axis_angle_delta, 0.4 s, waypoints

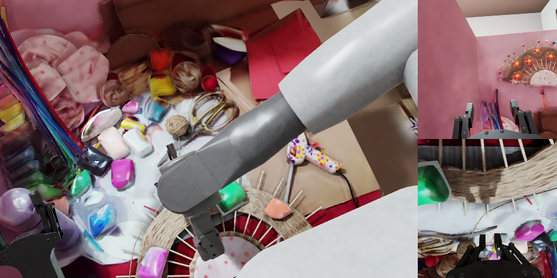R 358 59 67, 34 4 -94, -11 99 0, 13. L 331 290 286, 87 3 50, 2 -100 1, 57. Camera 116 85 832, 36 -14 -92, -36 -93 0

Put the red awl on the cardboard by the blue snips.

right position: -2.9 6.6 -0.4; rotation: -0.01 0.01 1.00 22.9; gripper: 1.2
left rotation: 0.48 0.18 -0.86 0.1; gripper: 5.8
